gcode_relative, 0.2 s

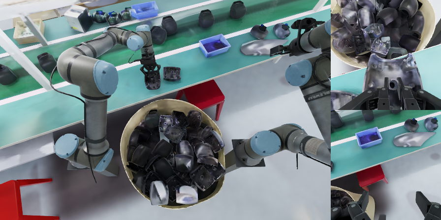R 367 -537 425, 47 0 -88, 0 -100 0, 88. L 473 85 92, -51 -11 -85, -7 99 -9, 19. Camera -239 13 1098, 43 -1 -90, -1 -100 0

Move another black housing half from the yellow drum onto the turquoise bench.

T2 G91 G1 X11.3 Y2.7 Z-1.1 A2.9 B3.1 C2.7 S0.0
